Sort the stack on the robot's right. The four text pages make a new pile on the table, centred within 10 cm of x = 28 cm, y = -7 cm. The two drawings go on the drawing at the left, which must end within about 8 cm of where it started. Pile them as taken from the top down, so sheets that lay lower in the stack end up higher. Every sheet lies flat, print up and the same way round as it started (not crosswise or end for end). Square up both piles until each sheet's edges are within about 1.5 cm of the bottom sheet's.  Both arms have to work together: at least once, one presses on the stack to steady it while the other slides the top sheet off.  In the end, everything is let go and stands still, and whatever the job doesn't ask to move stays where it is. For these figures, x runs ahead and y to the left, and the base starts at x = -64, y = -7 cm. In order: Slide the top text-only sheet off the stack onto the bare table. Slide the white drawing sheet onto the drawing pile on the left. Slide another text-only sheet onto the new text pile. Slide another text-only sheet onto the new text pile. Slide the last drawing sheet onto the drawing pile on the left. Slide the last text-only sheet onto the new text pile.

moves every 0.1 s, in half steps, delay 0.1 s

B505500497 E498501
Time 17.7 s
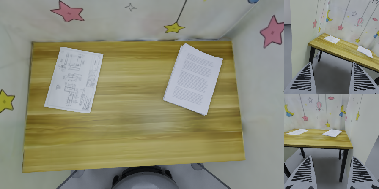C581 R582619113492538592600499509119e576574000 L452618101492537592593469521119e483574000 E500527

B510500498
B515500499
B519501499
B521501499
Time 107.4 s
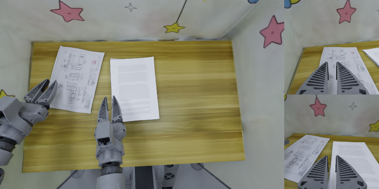C581 R474638265486552584599501516025e539608132 L414640282511554583599500487025e404592126 E500527

R502506496
R502506496
R500506496
R500504498
hold
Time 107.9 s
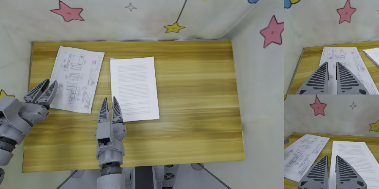C581 R474638265486552584599501516025e539608132 L414640282511554583599500487025e404592126 E500527

hold
hold
hold
hold
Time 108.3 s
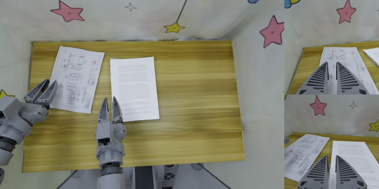C581 R474638264486552584599501516025e539608131 L414640282511554583599500487025e404592126 E500527

hold
hold
hold
hold
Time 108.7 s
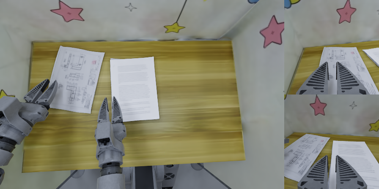C581 R474638264486552584599501516025e539608131 L414640282511554583599500487025e404592126 E500527

hold
hold
hold
hold
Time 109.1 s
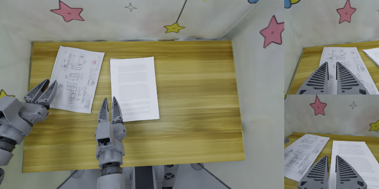C581 R474638264486552584599501516025e539608131 L414640282511554583599500487025e404592126 E500527

done
